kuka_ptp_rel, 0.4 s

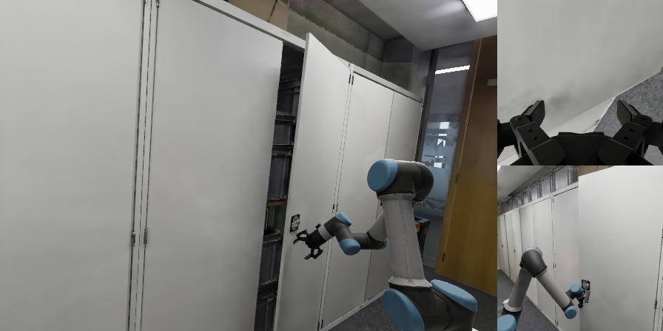R joints -205 -68 126 -176 -58 46, 617 4 107, 59 32 -74, -66 -34 -67, 85. Camera -177 979 644, 80 -59 -9, -59 -81 9

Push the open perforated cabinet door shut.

PTP_REL {A1 2.06, A2 2.30, A3 -3.69, A4 -0.08, A5 -1.57, A6 3.24}
